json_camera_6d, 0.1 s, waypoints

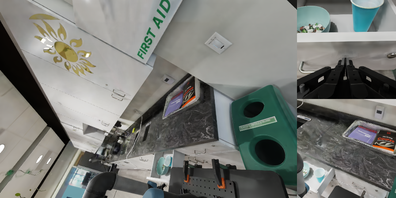R 129 753 1035, 79 -26 56, 42 -45 -79, 1. Camera 767, -88 -42 -22
{"arm": {"position": [0.129, 0.753, 1.035], "rotation": [-0.453, -0.857, 0.245, 0.419, -0.448, -0.790], "gripper": 0.001}}

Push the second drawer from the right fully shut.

{"arm": {"position": [0.139, 0.734, 1.047], "rotation": [-0.447, -0.859, 0.252, 0.416, -0.448, -0.791], "gripper": 0.000}}
